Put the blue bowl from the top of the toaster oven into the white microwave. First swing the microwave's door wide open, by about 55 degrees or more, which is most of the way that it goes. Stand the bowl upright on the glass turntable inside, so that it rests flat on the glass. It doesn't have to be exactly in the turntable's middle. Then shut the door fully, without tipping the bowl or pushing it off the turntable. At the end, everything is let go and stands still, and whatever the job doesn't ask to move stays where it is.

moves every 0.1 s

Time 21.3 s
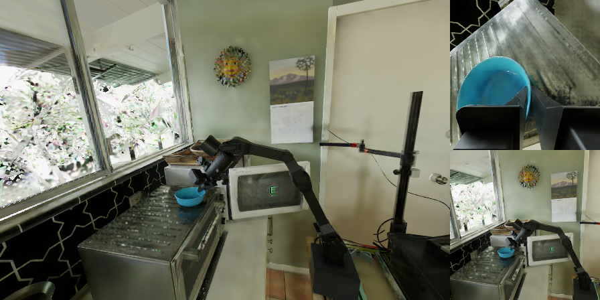C513 R466580416439577517562534571003

hold
R500500500500500500504
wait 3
R501497500
R502495500
R504493501
R505493501
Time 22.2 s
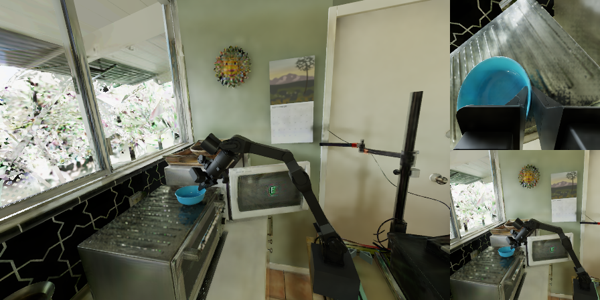C513 R467578416439577517562534571003

R503496500
R501498501
hold
hold
hold
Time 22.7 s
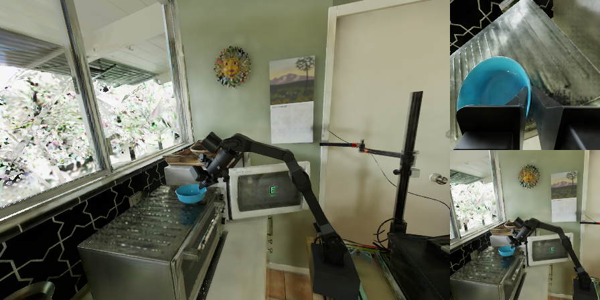C513 R467577416439577517562534571003

hold
R504499503
R507497505
R514495510501499499500
R518493514
R527490520501499498500
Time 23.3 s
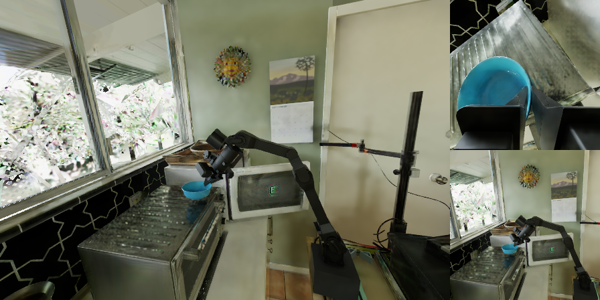C513 R474574420439578517562533571003

R532488524501500498500
R539486528502501498500
R543485531503501499500
R547484534503503499500
R547484535503504500500
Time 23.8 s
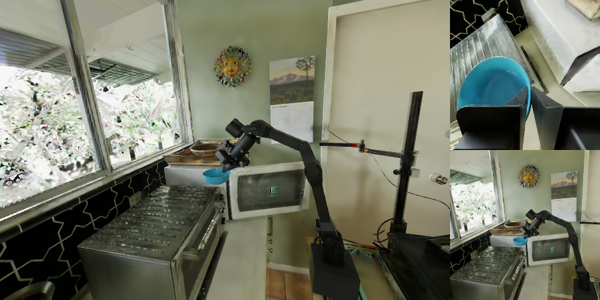C513 R495566435442578521565529570003

R547484535503507501500
R546484537504509502500
R545487539503512502500
R543488541502514503500
R540492545500519505500
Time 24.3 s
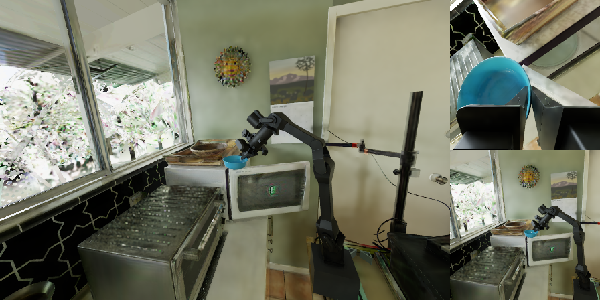C513 R519559454445575536577529557003

R537494548499522506500
R534500551496524507500
R533503552496524507500
R528513549495520504500
R523520544495515502500
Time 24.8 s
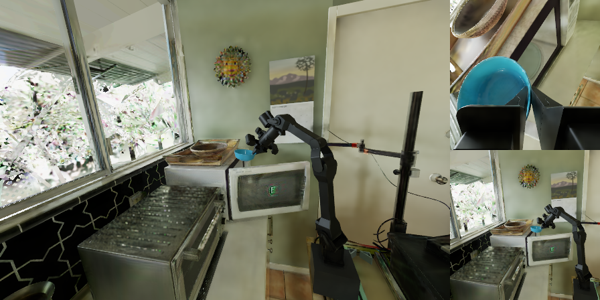C513 R536562477455573552589539523003

R520532538496507496500
R517539534497502492500
R511549529497495488500
R506553526498491487500
R495555524498489489500
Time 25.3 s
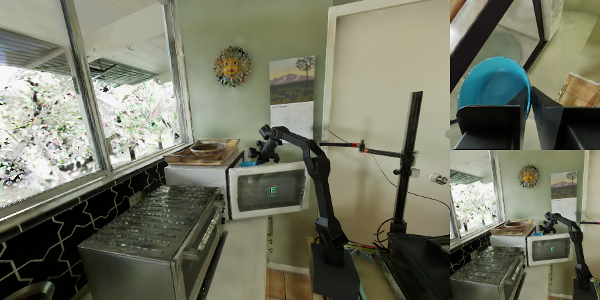C513 R543584492465582545593526525003

R487554523498489493500
R478550523498491496500
R473549522498492498500
R472541519499496501500
R473535516
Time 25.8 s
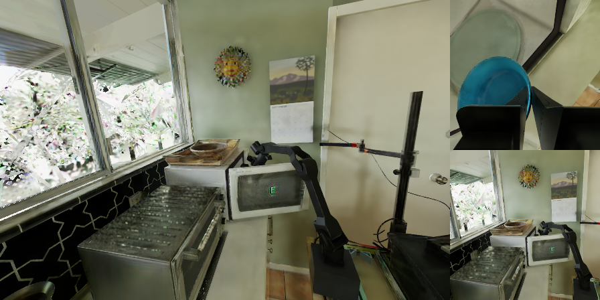C513 R532608503463585538590523536003

R476527512499500502500
R480521510499501502500
R485514507
R490509505500502501500
R495504502
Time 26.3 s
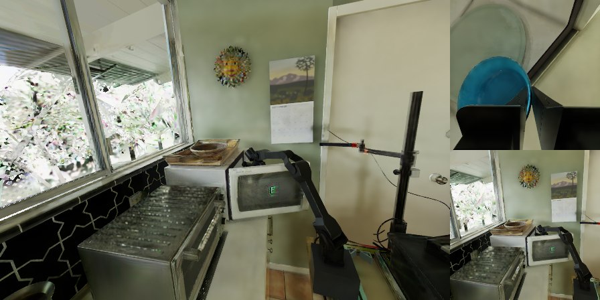C513 R524617507462584538591526534003

hold
hold
hold
R497501504500501501500
R493501507501503502500
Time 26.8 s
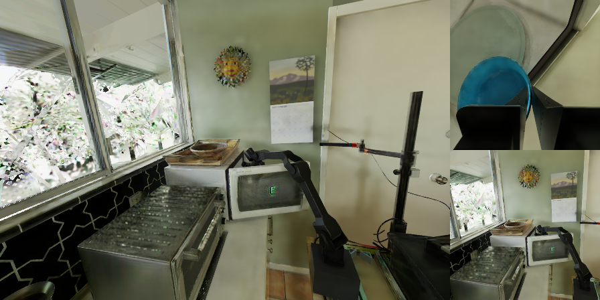C513 R523617508462584539591526533003

R489503509501505503500
R486505511501505503500
R486508510501504502500
R486509509501503502500
R489508505
